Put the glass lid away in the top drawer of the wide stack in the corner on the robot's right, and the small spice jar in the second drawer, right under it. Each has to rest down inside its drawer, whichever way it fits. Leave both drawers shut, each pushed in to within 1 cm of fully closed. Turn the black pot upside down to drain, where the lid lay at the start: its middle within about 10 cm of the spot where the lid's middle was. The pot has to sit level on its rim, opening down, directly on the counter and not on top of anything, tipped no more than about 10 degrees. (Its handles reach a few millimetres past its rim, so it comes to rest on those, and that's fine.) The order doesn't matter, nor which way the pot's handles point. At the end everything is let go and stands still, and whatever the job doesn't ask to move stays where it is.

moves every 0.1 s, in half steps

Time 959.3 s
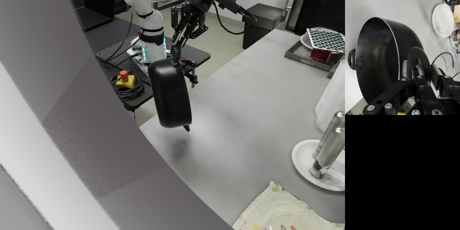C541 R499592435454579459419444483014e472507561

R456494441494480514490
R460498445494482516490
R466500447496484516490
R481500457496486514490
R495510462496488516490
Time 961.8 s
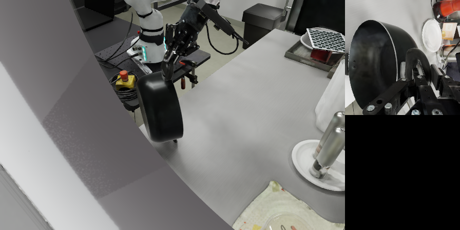C541 R494600425449571451429433476014e475507553

R498498504
R498498504
R498498504
R520504515498500502490
R543508527498498502490
R563512536496496502490
R573518542496494502490
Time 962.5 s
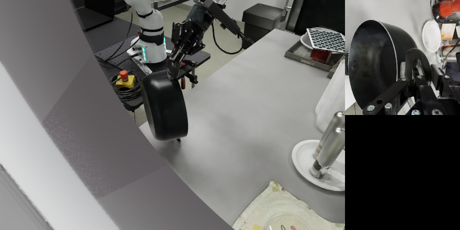C541 R500600428449569449431432477014e476507554

R573522544498494500490
R567526542
R567532542500496498490
R571536542
R579542542502498498490
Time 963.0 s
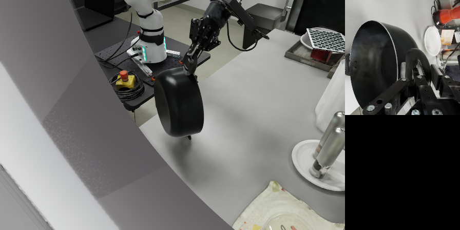C541 R513599434449566445433429478014e478507554

R589548541
R571548532504500498490
R575554530506502498490
R579560530506502498490
R565558524508502496490
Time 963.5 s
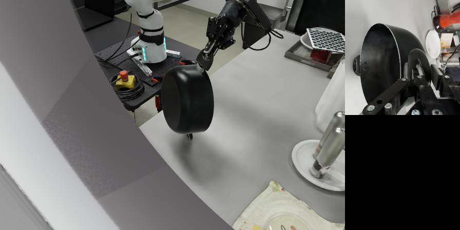C541 R527600439449563442435427478014e482508552

R571566528508502496490
R575572532510502496490
R565572530510504496490
R571578534512504498490
R573584536512504498490
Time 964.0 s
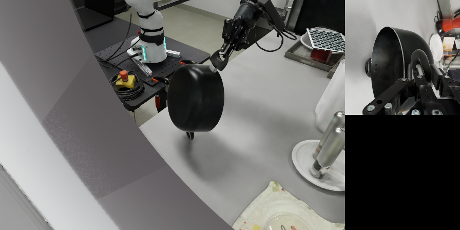C541 R540604442449562440436426478014e488510547

R569586536512506498490
R573592540512506498490
R573596540512506498490
R563594538512506498490
R561600538514508500490
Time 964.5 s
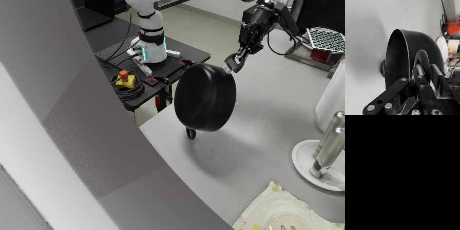C541 R554609447450562439436426478014e496513542

R557604538512508502490
R549602535512508502490
R549608535512508502490
R549614535512508502490
R545614533512508502490
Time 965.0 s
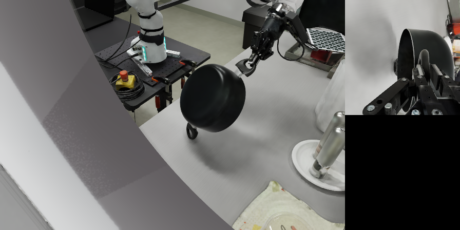C541 R568619454449561439437426477014e506520536

R545622533512508502490
R545624531510508502490
R541620529508506502490
R541620527508506504490
R541618525506506504490
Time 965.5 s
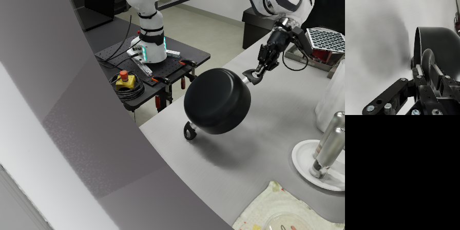C541 R578634459448561441438425477015e517529531

R539612521506506502490
R537616519506504502490
R533618517504504502490
R528614515504504504490
R524616513504504504490
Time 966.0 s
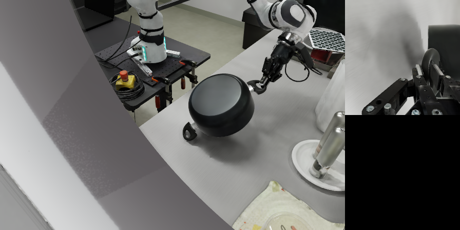C541 R586650464447561441439424476017e527540528

R520618509502504504490
R516614508
R512616504
R510618504
R508606502
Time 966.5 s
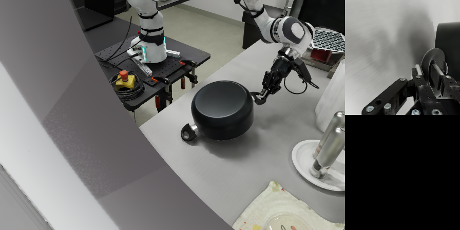C541 R590667466446560441440423477017e535552526

R504598498
R502590496502502502490
R500568496
R498564496
R496558496
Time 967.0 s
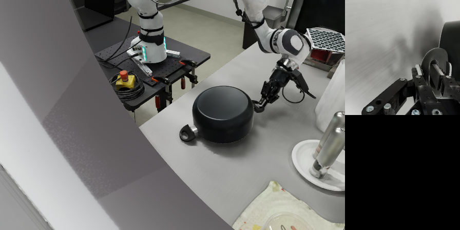C541 R591678466444559442441423478017e539562525

R494556496
R492554496
R492548498
R494544498
R494544498
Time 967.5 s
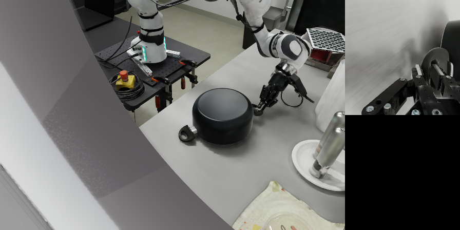C541 R591683466444559442441422478017e540566525

R496544496502498498490
R496544496
R496542496
R496536496
R496532496
